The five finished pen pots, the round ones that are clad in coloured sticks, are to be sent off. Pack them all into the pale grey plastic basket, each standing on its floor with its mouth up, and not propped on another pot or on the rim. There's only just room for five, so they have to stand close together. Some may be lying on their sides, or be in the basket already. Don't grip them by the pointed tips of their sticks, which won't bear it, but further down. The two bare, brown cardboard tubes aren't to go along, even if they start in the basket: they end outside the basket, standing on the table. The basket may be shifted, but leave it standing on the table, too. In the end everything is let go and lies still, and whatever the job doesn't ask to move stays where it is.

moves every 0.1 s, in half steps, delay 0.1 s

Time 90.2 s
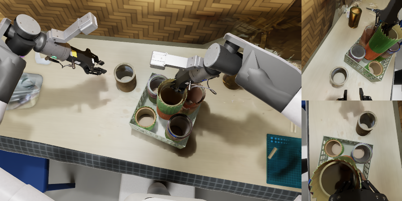C574 R518675316464593509524499597010e597592255 L458671332560580503525484404030e396615252

R502510501
R500510500
R500510500
R500510500
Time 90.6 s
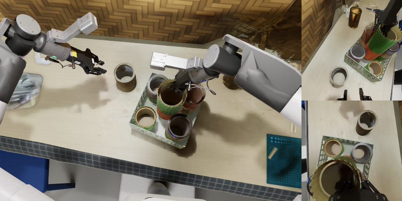C574 R518677316464593509524499597010e597592256 L458671332560580503525484404030e396615252

R500510500
R500510500
R500512500
R500512500
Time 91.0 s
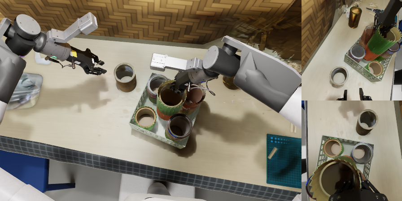C574 R518679316464593509524499597010e597593256 L458671332560580503525484404030e396615252

R501510498
R500510500
R500510500
R500510500
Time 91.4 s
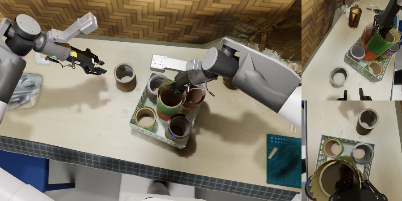C574 R518680316464593509524499597010e597594257 L458671332560580503525484404030e396615252

R500510500e506514505
R500510500e506516505
R498510499
R498508499
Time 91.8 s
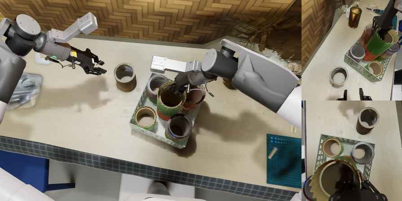C574 R518682316464593509524499597010e598596257 L458671332560580503525484404030e396615252

R500508500
R500508500
R500510500
R500510500
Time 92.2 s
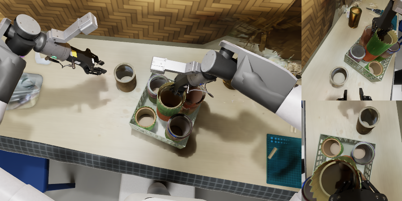C574 R518684316464593509524499597010e598597258 L458671332560580503525484404030e396615252

R500510500
R500510500
R500510500
R500510500
